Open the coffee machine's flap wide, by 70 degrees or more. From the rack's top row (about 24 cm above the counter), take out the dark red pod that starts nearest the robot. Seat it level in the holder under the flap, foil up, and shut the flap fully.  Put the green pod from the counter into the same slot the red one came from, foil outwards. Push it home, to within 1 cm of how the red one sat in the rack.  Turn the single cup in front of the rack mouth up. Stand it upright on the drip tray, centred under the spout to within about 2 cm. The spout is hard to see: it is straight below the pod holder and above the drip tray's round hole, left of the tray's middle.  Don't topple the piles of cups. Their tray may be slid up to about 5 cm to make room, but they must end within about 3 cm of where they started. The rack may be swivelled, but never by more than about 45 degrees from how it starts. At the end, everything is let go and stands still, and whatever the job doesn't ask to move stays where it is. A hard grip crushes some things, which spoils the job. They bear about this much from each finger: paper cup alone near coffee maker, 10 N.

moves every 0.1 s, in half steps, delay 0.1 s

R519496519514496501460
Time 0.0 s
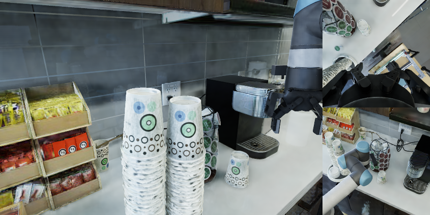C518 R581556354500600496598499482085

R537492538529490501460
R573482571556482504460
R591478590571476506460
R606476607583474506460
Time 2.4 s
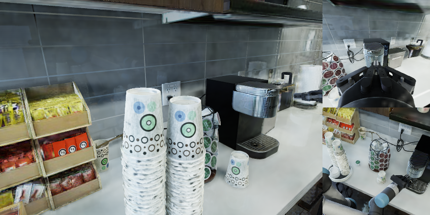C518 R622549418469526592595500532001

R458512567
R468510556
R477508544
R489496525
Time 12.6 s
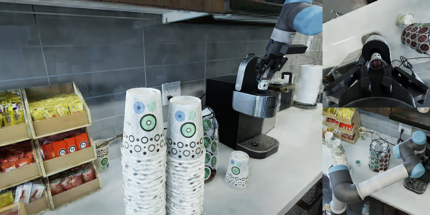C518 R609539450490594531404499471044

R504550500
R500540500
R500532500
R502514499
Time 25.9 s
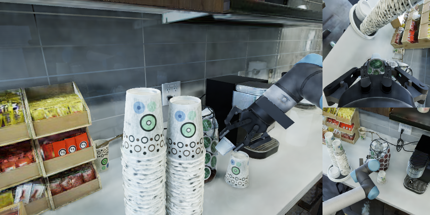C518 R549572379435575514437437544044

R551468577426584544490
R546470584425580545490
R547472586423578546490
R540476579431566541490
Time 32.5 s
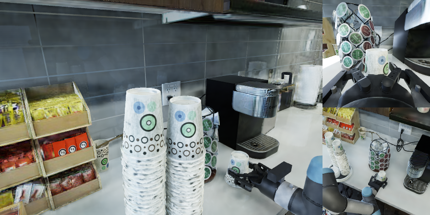C518 R566611403447500585585500553085

hold
hold
hold
R500500500500500500486
R500500500500500500486
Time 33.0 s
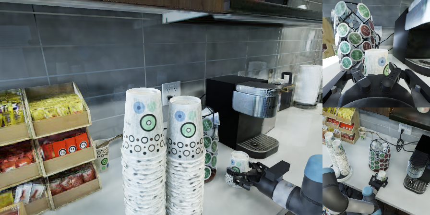C518 R566611404447500585585500553084

R500500500500500500488
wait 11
R500504500
R500510500
R500508500
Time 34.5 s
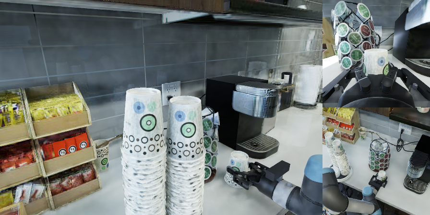C518 R566611404447500585585500553071

R500504500
hold
hold
R505478504498502504500
R509452511495504508500
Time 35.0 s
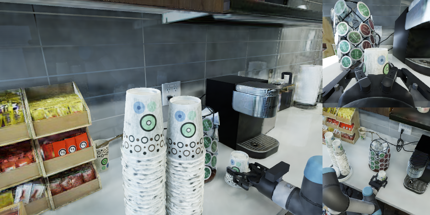C518 R566611405447500585585500553071

R536430530476510542500
R557426545460514573500
R576442553447518602500
R575458551446518609500
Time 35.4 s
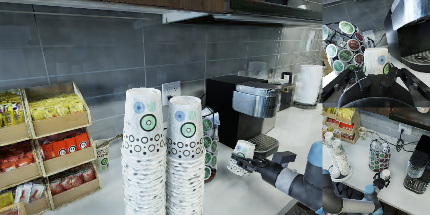C518 R572601410453500588583534544071

R572478546448518615500
R570482542449516617500
R568490539453514617500
R568492539454514618500
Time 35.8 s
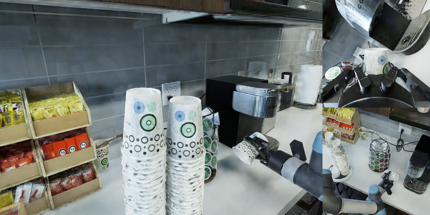C518 R585597418462500593540590516071

R564496536459514618500
R564496536460514620500
R563500532464514622500
R562502533466514623500
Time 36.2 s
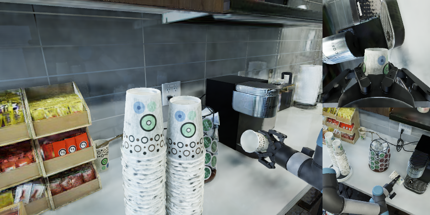C518 R596596424471500596467594490071

R561504531470512621500
R558504531471512620500
R551504527477510605500
R543504525480510591500
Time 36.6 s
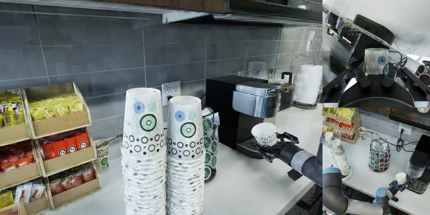C518 R606597429477500597416550480071

R531504524488506566500
R521506520490504550500
R510504513496502524500
R506500506499502510500
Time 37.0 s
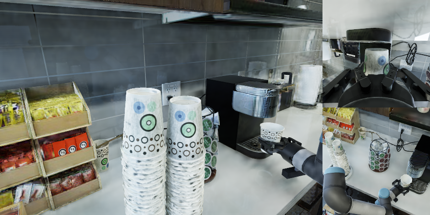C518 R611598433482500598402504482071

R504498502
hold
hold
hold
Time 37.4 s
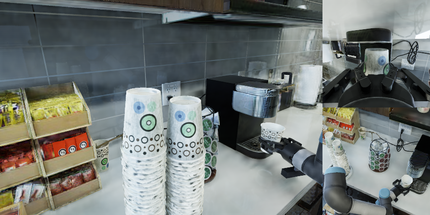C518 R612598434482500598402500482071

hold
R497500525
R490502550
R485504584
R481506597
R483510589
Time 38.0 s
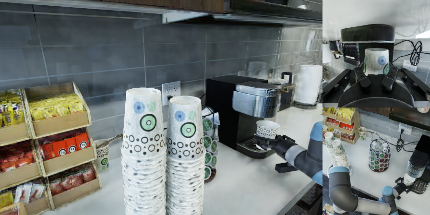C518 R611599444482500598402500482071

R485516568
R492520533
R495522515
R500516500
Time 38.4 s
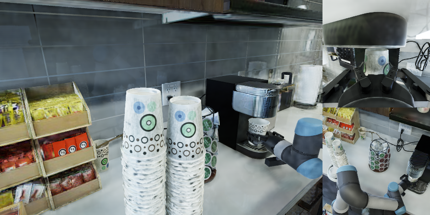C518 R609601455482500598402500482071

R500508500
hold
hold
R499502498498500501513
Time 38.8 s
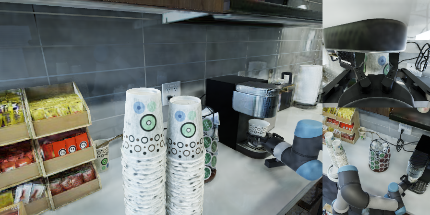C518 R609603455482500598402500482071

R499502498498500501513
R503500477500500500512
R508496455
R514492422
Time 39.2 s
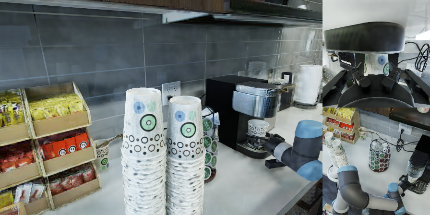C518 R609603453482500598402500482084

R516486406
R519470403
R517460411
R514460433
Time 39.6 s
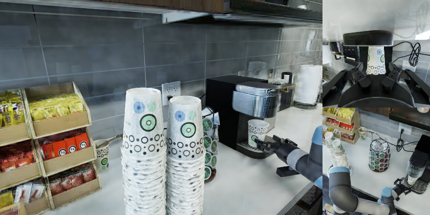C518 R611601439482500598402500482085

R508468451
R504482476
R500492488
hold
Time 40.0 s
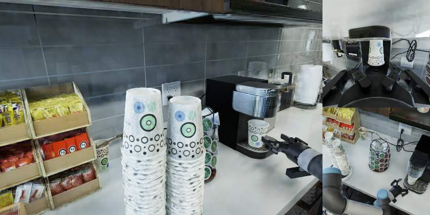C518 R613595429482500598402500482085

hold
hold
hold
hold
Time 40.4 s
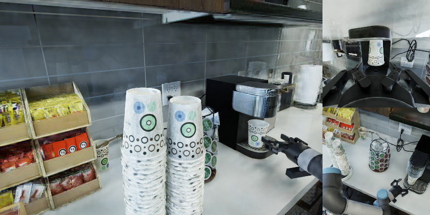C518 R613595429482500598402500482085

hold
hold
hold
hold
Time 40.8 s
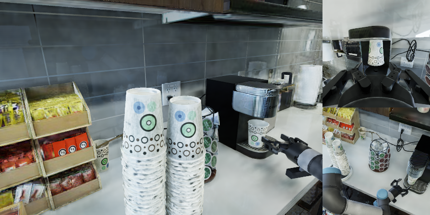C518 R613595429482500598402500482085

hold
hold
hold
hold
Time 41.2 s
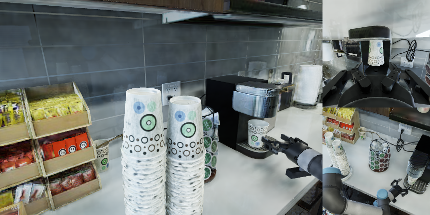C518 R613595429482500598402500482085

done
